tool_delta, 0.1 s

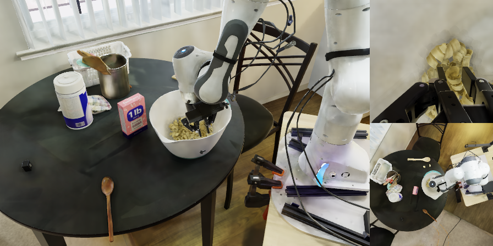R 65 783 883, 22 98 4, -91 22 -35, 27. Camera 839, 0 64 77, 100 0 0

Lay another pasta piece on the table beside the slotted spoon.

R496504509500500501501
